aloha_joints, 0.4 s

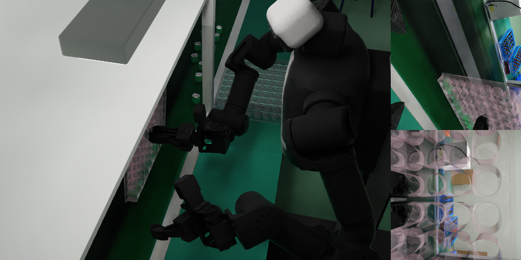R joints -53 -28 106 -93 -52 -28 -79, 528 -45 176, 99 -1 -11, -1 -100 0, 2. L joints 25 19 34 -147 -3 58 -66, 357 304 228, 66 -48 -58, -58 -81 1, 92. Camera 93 1069 1271, 17 -72 -67, -97 -23 0
[0.438, 0.324, 0.598, -2.569, -0.044, 1.016, -1.153, 1.00, -0.933, -0.481, 1.857, -1.615, -0.905, -0.493, -1.375, 0.02]

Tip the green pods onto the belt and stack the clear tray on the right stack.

[0.455, 0.411, 0.616, -2.469, 0.010, 0.844, -1.278, 1.00, -0.769, -0.420, 1.773, -1.421, -0.641, -0.584, -1.388, 0.00]
